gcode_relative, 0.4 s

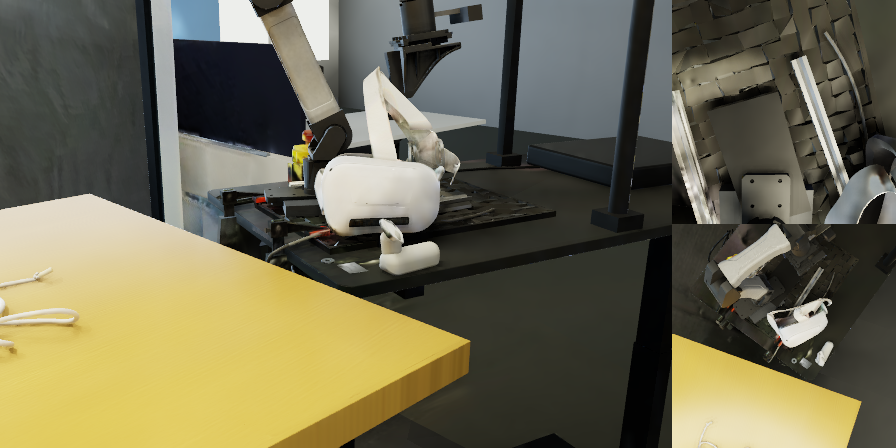R 15 140 217, 6 15 -99, 100 3 7, 74. Camera 1223 -171 347, -95 15 -29, 16 99 0

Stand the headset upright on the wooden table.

G91 G1 X56.2 Y9.6 Z12.2 A0.6 B-2.2 C-5.0 S74.0
